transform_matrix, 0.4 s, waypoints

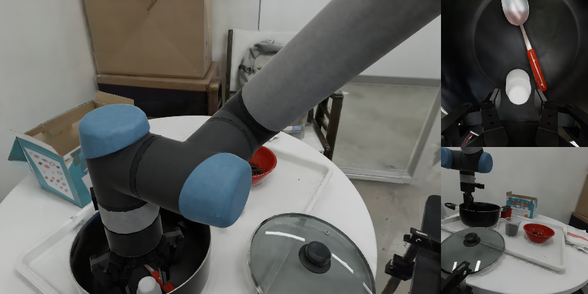R 561 214 82, 0 0 -100, -51 -86 0, 48. Camera 288 400 544, 47 -69 -55, -83 -56 0
matrix: 0.861 -0.509 0.005 0.561 -0.509 -0.861 0.002 0.214 0.003 -0.004 -1.000 0.082; gripper: 0.048

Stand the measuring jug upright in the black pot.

matrix: 0.861 -0.509 0.002 0.560 -0.509 -0.861 0.002 0.213 0.001 -0.003 -1.000 0.118
